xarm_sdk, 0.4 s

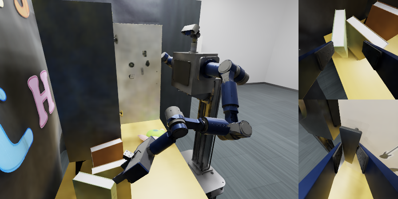R 207 -224 554, -29 78 -55, 94 35 0, 29. L 626 473 301, 57 -38 -73, -58 -82 -2, 61. Camera 673 926 768, -32 -88 -34, -94 34 0
right.set_servo_cartesian([206.6, -223.8, 553.6, 179.9, -56.6, 110.4])
right.set_gripper_position(289)
left.set_servo_cartesian([625.5, 472.9, 301.3, -178.2, -43.4, -36.5])
left.set_gripper_position(603)

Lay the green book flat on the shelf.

right.set_servo_cartesian([205.2, -225.2, 551.5, 179.4, -56.3, 111.5])
right.set_gripper_position(235)
left.set_servo_cartesian([646.4, 498.0, 296.9, -179.6, -45.1, -34.5])
left.set_gripper_position(607)
